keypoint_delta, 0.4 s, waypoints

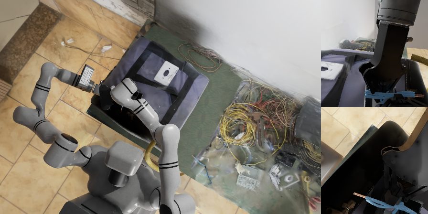R -164 1114 310, -11 97 21, -14 -22 96, 3. L -192 1104 284, 85 45 -27, -30 -1 -95, 1. Camera 1520, -1 98 22, 100 1 0

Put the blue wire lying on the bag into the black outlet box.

R503504500487498506517505490 L500500500501500505499500496
